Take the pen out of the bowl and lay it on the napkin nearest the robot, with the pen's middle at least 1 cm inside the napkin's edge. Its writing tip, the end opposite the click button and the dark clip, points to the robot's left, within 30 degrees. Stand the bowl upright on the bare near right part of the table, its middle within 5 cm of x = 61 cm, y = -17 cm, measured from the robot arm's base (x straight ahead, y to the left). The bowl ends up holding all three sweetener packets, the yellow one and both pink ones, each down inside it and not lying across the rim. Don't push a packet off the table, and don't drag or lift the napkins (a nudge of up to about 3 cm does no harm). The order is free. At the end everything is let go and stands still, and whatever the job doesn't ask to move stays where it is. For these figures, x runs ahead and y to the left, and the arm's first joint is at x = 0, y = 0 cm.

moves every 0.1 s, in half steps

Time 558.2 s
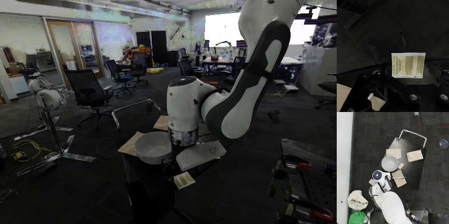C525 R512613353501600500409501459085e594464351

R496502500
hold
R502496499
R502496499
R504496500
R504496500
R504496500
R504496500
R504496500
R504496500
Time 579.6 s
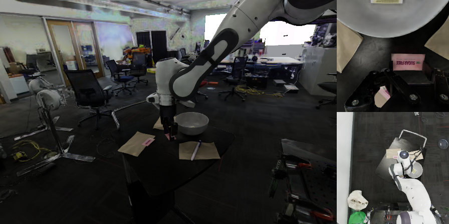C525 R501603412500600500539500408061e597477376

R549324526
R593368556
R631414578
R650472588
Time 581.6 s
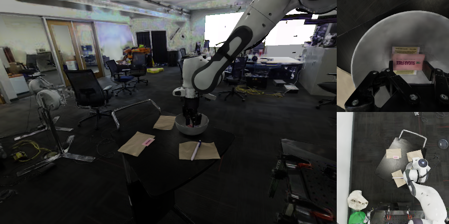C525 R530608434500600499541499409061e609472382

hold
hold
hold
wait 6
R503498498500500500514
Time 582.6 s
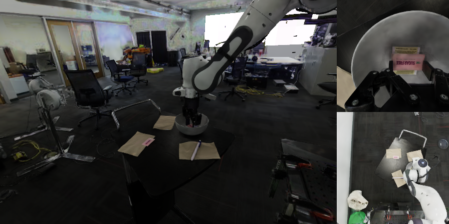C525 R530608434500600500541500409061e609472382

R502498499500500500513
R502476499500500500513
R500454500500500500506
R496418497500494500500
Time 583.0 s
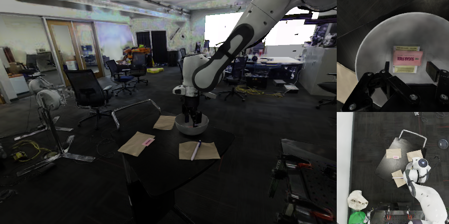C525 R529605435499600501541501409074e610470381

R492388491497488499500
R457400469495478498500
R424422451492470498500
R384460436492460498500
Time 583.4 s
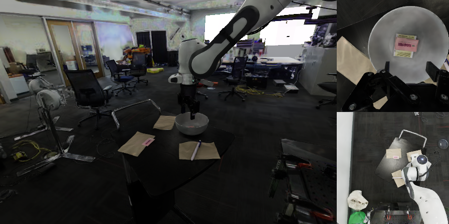C525 R523590431500600503551503414074e611465376

R357488433492454498500
R341506433492448498500
R334518441494446497500
R335524450494448497500
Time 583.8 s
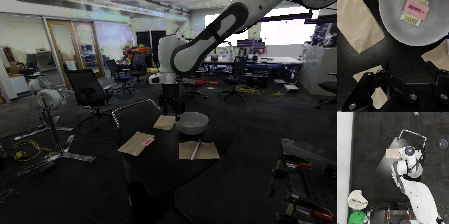C525 R502587419500600503572502431074e602471374

R337524458495452498500
R353528467493462499500
R371530474493470499500
R407540490492482498500
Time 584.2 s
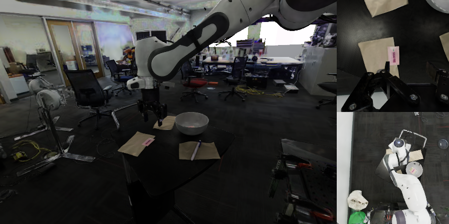C525 R482588410499600502584502446074e591482373

R439548502494490497500
R466544512494496497500
R481534515495498498500
R490522515
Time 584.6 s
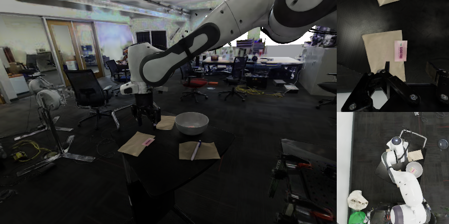C525 R477592410499600502586501449074e586489372

R493514513
R496512509
R498512508
R495512507
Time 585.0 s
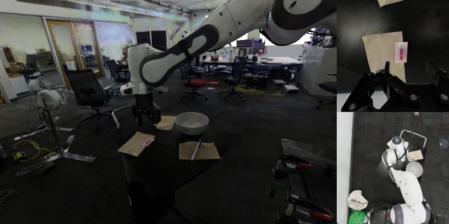C525 R477593410500600501586500449074e585491373

R494506506
R493500504
R496496500
R498496501
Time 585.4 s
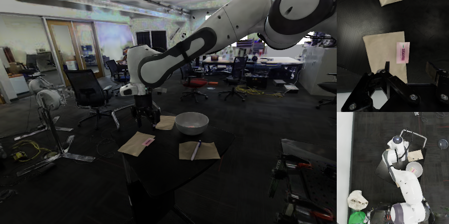C525 R476594411500600500586500449074e585493373

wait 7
R503500498
R503500496
R503518498
R504536500
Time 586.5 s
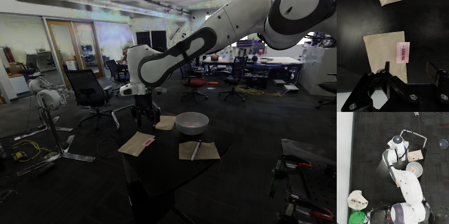C525 R476595411500600499586499449074e585494374

R503566505500498500500
R500590509501496502500
R494590510
R491582512
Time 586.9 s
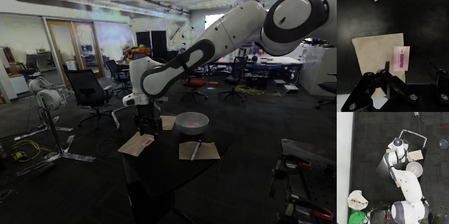C525 R478606410502600498587497451074e584499375

R488554511
R484530513
R483510514505500504500
R483502514505500504500
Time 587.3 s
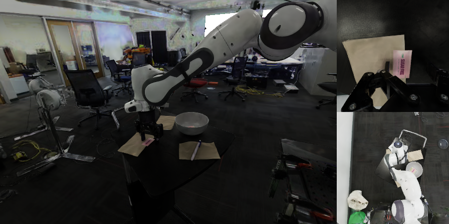C525 R479612410502600497587497451074e583502375

R483500514505500504500
R484500513505500504500
R485502511
R485502511
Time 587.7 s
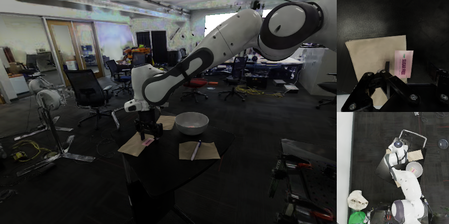C525 R478612411501600498587498451074e583502375

R487502510
R490502506
R494502501
R497500499
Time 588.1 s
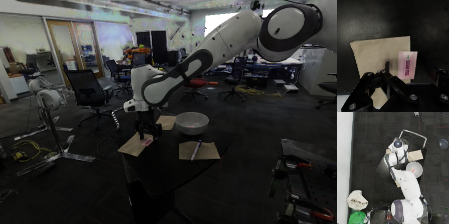C525 R477612412500600500587500451074e582503375

R499500498
hold
hold
hold
R501498497499502498460
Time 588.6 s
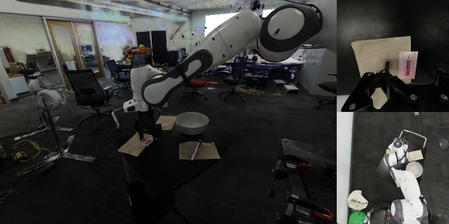C525 R476612412500600500587500451072e582503375

R501498497499502498460
R501498497499502498460
R503500496499502498460
R503500498499502498460
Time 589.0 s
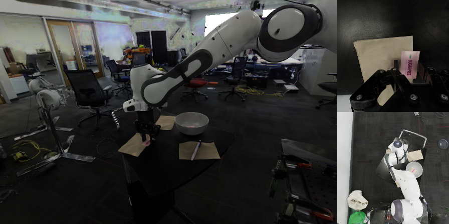C525 R476611412499600500587501451038e582503375

R505502497499502498460
R507504496499500498467
R507504496499500498467
R505488497499500498467
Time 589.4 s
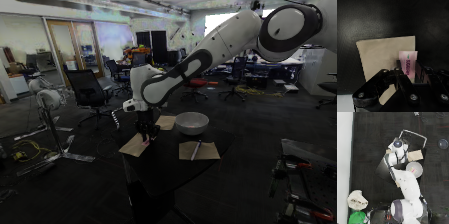C525 R476611412499600500587500451033e582503374

R505474497
R505460497
R503448498
R503452498
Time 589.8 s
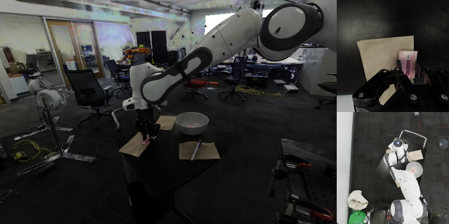C525 R476609412500600499587499450033e582502374

R503460498
R503472496
R504480495
R504484495
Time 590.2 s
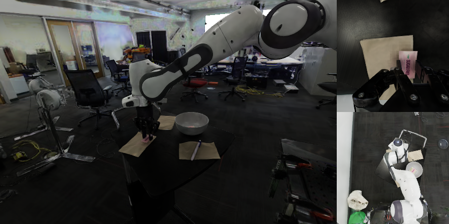C525 R476607412500600500587500450033e582501374

R504484495
R507488496
R507492496
R506496499
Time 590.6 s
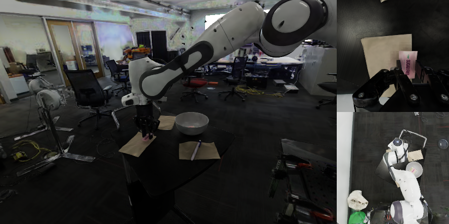C525 R476605412500600500587500451033e583499374

R504500500
hold
hold
hold
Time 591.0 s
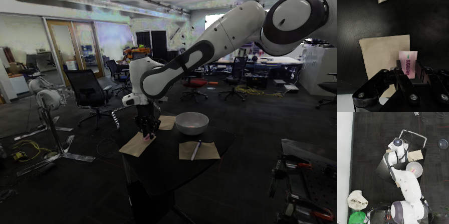C525 R477605412501600499587499451033e583498374

R497500502
R496500500
R496500500
R497502502
R497502502
R497502502
R497480502
R497458504
R518422513
R543392520
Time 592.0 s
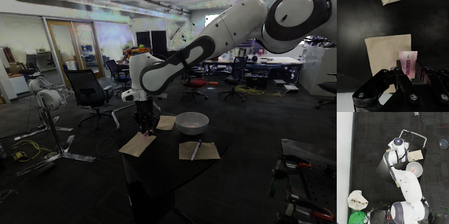C525 R476599413499600500587501450033e585495374

R598406537
R645428550
R681462557
R693486559
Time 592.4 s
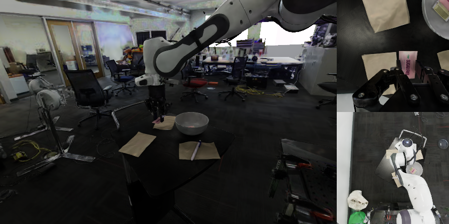C525 R493588423500600500587500450033e596480377

R696498555
R692500553
R666524543
R641548536
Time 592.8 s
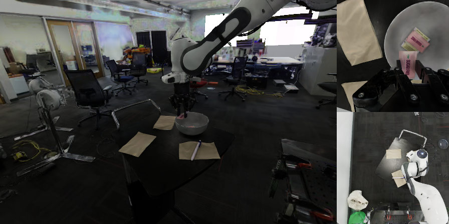C525 R521591434501600499586499450033e610469380

R592572517
R551588506
R516576500
R494562501
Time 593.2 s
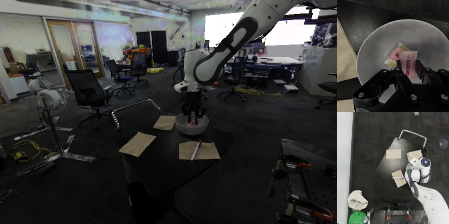C525 R532602434500600498586498449033e613469382

R484540509504496500490
R482522512504496500490
R481510515504496500490
R482506517507496501490
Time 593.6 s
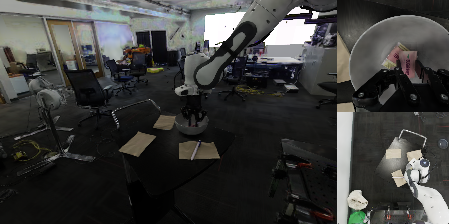C525 R533606433500600497586498449033e612471383

R482504517507496501490
R482506517507496501490
R484506513
R488506511
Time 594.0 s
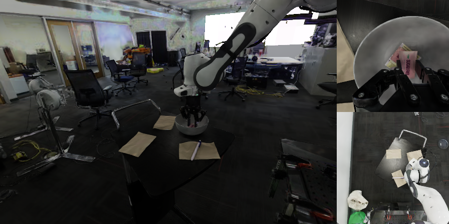C525 R531606435500600499587500451033e612471383

R491504509
R495504507
R497502504
hold
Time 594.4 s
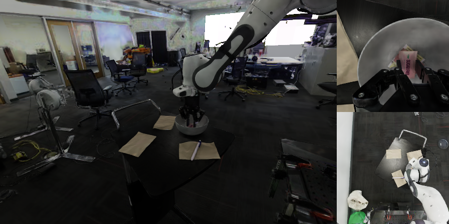C525 R530607436500600500587500451033e611472383

hold
R501498497
R501498497
R501498497
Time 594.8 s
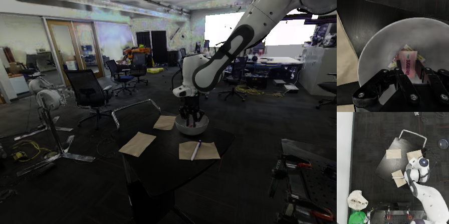C525 R530607436500600500587500451033e611472383

R503498496
hold
R503498498
R503498498
R503498498499500498540
R503498498499500498540
R503480498499500498540
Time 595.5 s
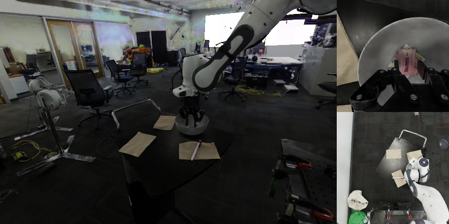C525 R530607436500600500587500451046e611472383

R503462498499500498535
R505418497499500498526
R508378493497500499518
R516352487497500499509
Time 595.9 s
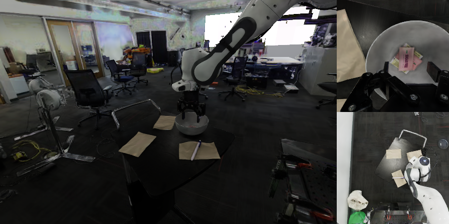C525 R529597437500600502587501450077e613468380

R524342482
R533362477494498501500
R539384471494496501500
R539420471493496499500
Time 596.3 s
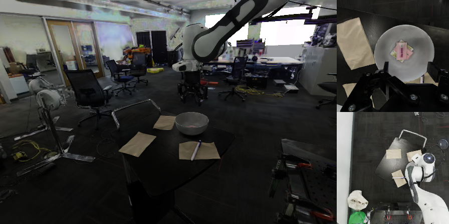C525 R531576437500600503586501449077e618459373

R535444472493496499500
R525470475492496502500
R518486479492496502500
R514494481492496502500
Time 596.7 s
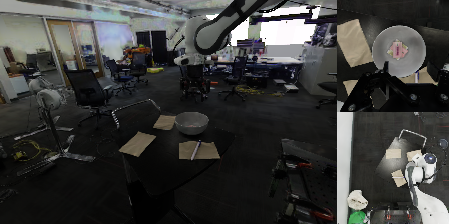C525 R533572435501600503586500449077e620456369

R511496482492494502500
R509494483492494502500
R509492483492496502500
R509492488494496501500
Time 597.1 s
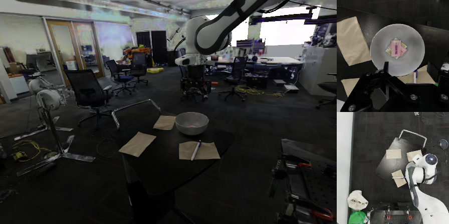C525 R534572434500600500586500450077e621455369

R507494492
R504496495
hold
hold
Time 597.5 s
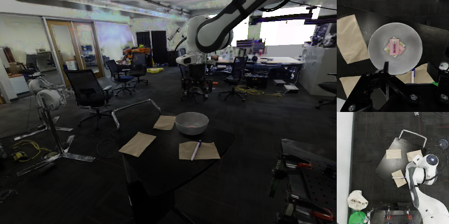C525 R535571433500600499587499451077e622455369

hold
hold
hold
hold
